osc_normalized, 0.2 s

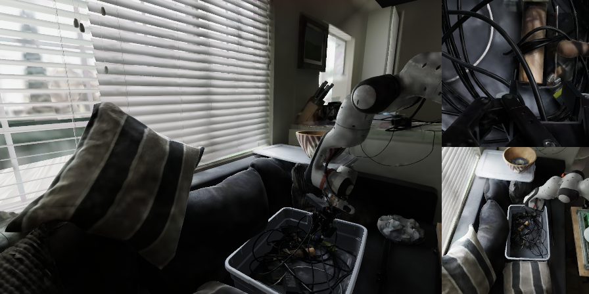R 495 -239 -229, 25 30 -92, 78 -63 0, 53. Camera 211 690 392, 66 -72 -21, -74 -67 -3

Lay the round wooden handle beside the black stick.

[0.014, 0.038, -0.090, 0.004, -0.002, -0.030, -0.20]
